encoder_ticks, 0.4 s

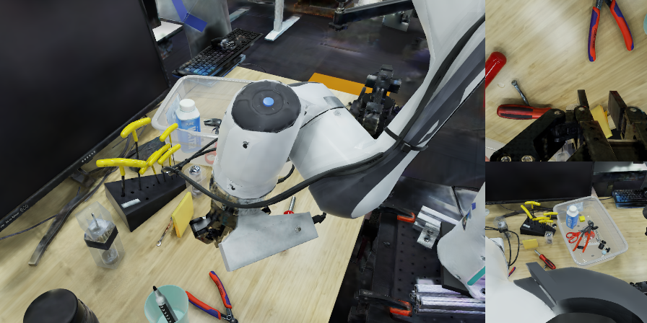R joints 6 2 23 -140 -28 148 95, 465 215 150, 23 -15 -96, 70 71 5, 27. Camera 294 579 690, 26 -70 -67, -94 -35 0
2112,2065,2305,449,1732,3733,3124,27

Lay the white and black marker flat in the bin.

2197,2260,2318,691,1588,3640,3102,27
